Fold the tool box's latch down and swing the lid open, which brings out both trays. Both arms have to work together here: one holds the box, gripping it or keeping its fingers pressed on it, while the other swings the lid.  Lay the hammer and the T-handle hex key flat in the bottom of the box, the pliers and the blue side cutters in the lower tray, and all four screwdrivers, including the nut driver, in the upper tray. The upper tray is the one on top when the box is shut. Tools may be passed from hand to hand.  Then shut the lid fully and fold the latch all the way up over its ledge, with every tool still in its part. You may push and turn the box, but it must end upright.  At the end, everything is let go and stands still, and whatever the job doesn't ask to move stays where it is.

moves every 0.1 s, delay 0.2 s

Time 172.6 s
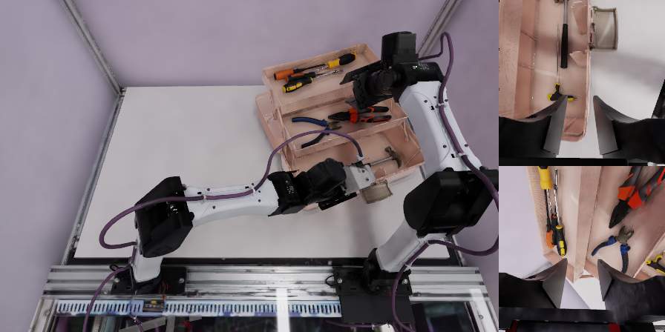C559 R564650399492575566533564431047 L556678337572556541533524409040

R475488508504497513500
R480489504504496509500
R486492502503497506500
R489494502502497504500
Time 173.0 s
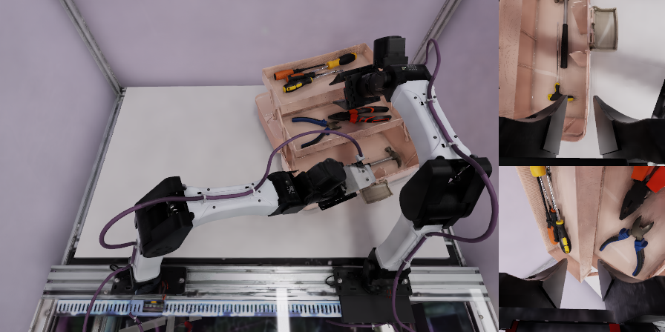C559 R558652402481574565524568430047 L556678337572556541533524409040

R490495501502498503500
R491495501502498503500
R492495501502498503500
R495497500
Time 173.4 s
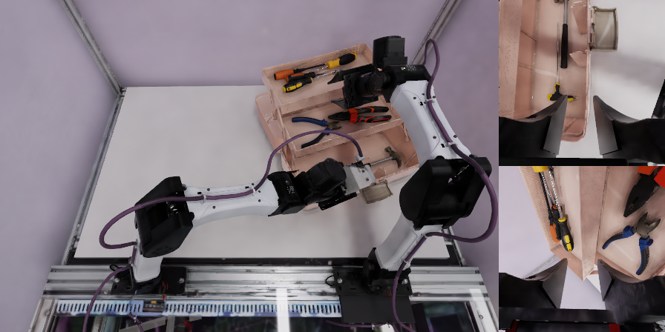C559 R557652402479573565523568431047 L556678337572556541533524409040

R498498500
hold
hold
hold
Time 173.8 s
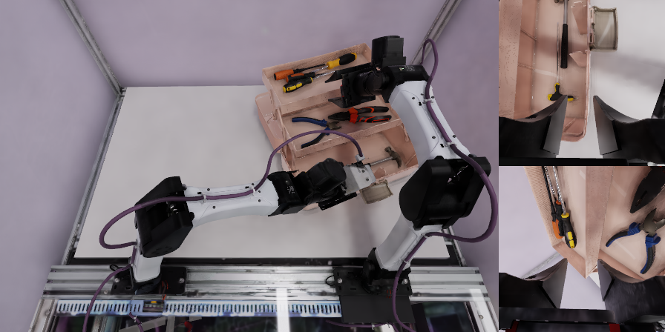C559 R555651403476572566523570432047 L556678337572556541533524409040

hold
R500504502 L500506501
R499510505 L501511502
R497517509 L501519502500501500500
R496522512 L501525503
R495526516 L501529503
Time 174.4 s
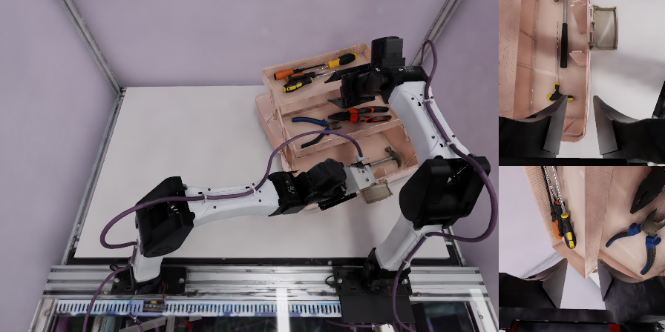C559 R555653403476571566522570432047 L556680337572557541533524409040

R496528517 L500532504
R497524516 L500529505501502499500
R498518514 L500525505
R499510510 L499515504
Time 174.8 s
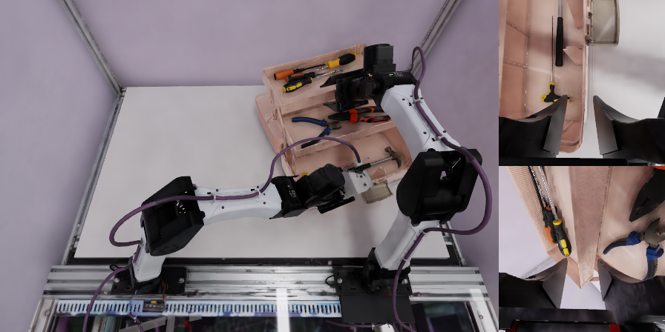C559 R553661407475572565523569431047 L557688337572558540532523408040

R500505507 L499508503
R501503504 L499504503
R502503503 L498504504
R502504503 L497506503
